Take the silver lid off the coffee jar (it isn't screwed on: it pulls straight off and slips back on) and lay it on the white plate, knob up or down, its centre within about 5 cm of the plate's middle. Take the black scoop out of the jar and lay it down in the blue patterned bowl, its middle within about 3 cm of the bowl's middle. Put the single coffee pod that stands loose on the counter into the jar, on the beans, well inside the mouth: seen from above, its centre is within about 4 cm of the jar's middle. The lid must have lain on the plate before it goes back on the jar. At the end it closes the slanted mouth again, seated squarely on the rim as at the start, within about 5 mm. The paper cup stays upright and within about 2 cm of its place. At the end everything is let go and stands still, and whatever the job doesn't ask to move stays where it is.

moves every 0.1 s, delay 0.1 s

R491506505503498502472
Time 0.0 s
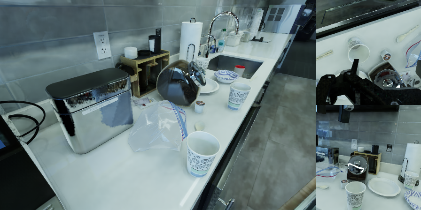C533 R613516378469595495422471444088e661460265

R483513510507496504472
R463527522514492508474
R446539529520487512484
R435547533524485515494
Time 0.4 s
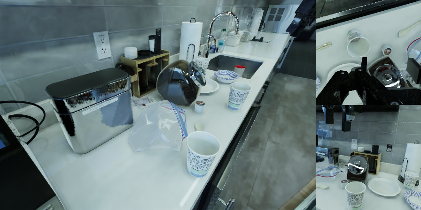C533 R605522384463593504427474437059e662460266

R431552535525483516500
R432553536525483516500
R435552538525484515500
R440549537524485513500
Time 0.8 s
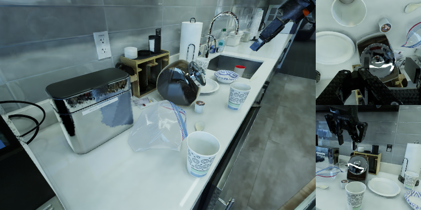C533 R584536394446582521442482421059e666459276

R445547537523486512500
R454541534520488509500
R461535531518490507500
R471526525514493505500
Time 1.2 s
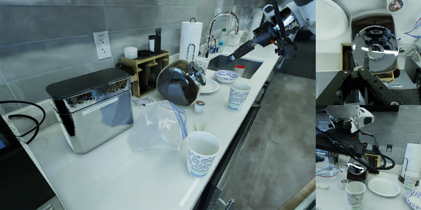C533 R568549403433569529454493411059e669458297

R478516521511494504500
R487505516507496503500
R493498511505498502500
R497495508503499502500
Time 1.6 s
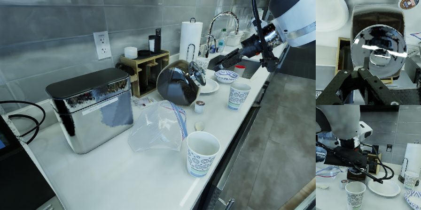C533 R563555406431565531458498409059e670460312

R498495507503499502500
R498496506
R498497505
R499497504
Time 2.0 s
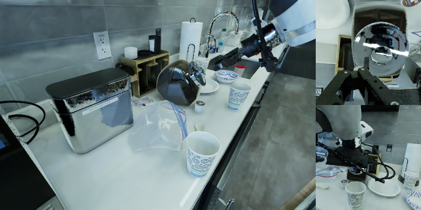C533 R563554407430564531459499409059e671461313

R499498503
hold
hold
hold
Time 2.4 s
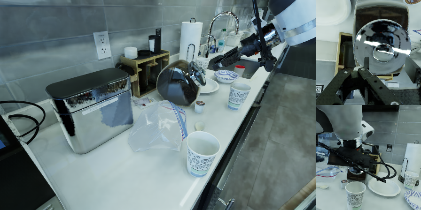C533 R563553408429563532459500409059e672461314

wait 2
R496504502
R491507504
R483512507
R477515509
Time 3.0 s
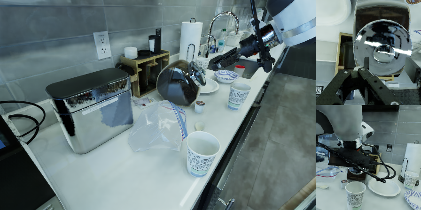C533 R561555409430563532459500409059e671462318

R477515510
R479513510
R483510509
R486508509
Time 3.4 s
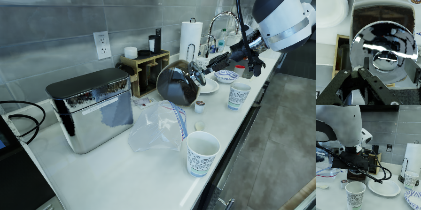C533 R555560411430564532459500409059e668464327

R490505507
R493503505
R496500504
R497498503
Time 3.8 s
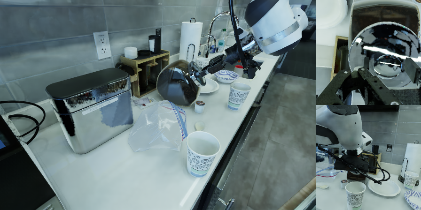C533 R552563412430564531459500409059e666466331

R498497502
R498496502
R499497502
R499497502
R499497501
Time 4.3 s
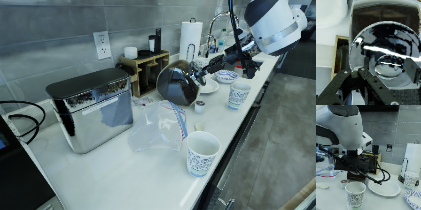C533 R552563413430564532459500409059e667467332

R499498500
hold
hold
hold
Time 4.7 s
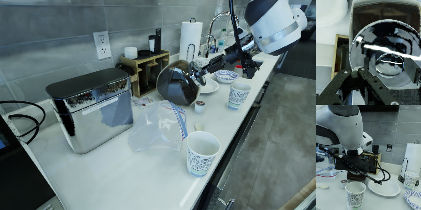C533 R552562413429563532459500409059e667467332

hold
hold
R500500500500501499460
R500500500500501499460
R500500500500500499460
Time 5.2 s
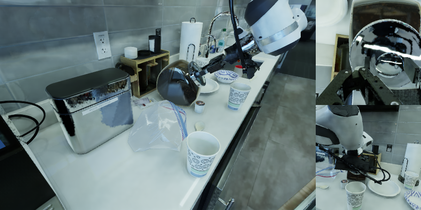C533 R552562413429563532459500409047e667467332

R500500500499500499460
R501500500499501499460
R501500500499501499460
R502499499499501499460
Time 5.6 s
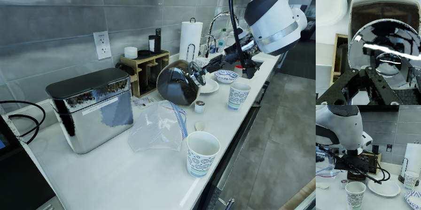C533 R552562413429563532459500409042e667467332

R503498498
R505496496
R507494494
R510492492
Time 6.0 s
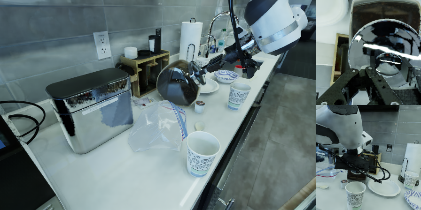C533 R552561413430564532459501409042e667466331

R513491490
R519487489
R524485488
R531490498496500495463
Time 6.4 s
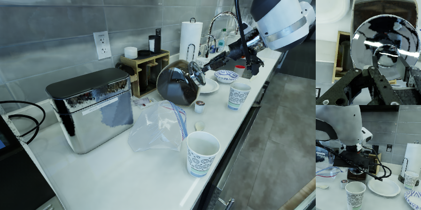C533 R556556411430563533458501409026e667463323

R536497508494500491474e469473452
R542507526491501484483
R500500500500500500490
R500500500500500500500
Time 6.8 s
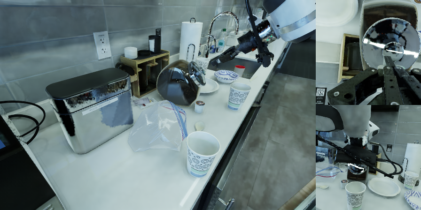C533 R565553416433568531458500409000e665458314

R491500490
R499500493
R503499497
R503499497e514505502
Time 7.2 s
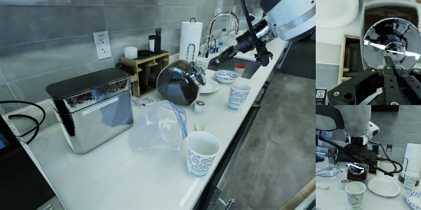C533 R562553414433567530459500409000e662457313

R502499495501500502540
R501500494501500503540e513505501
R498501489501499504540
R495502487502499504540
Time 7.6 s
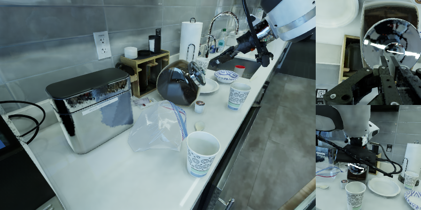C533 R563553413432567531458499409021e664458314

R493502486502499504538
R493503486502499504529
R495502489502499504520
R498501492501499504510
